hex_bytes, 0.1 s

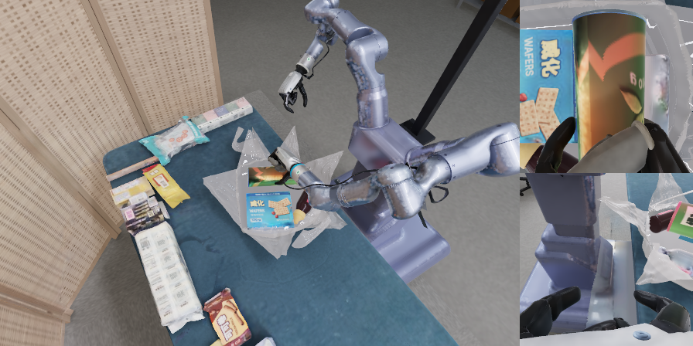R 154 847 916, 48 53 -70, -82 0 -57, 54, tips -17 93 122, -36 139 139, -36 84 91, -54 79 83, -68 78 71. L 55 898 624, -21 98 -1, -6 0 100, 68, tips 19 87 129, 32 145 143, 30 73 86, 44 80 72, 60 82 59. Camera 1007, 0 82 58, 100 0 0

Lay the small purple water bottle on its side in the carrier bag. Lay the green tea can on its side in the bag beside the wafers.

8008008008008008005998008008008008008008008008008008008008008008007F8804865801802808C1E800800800800800800800800800800800800800800800
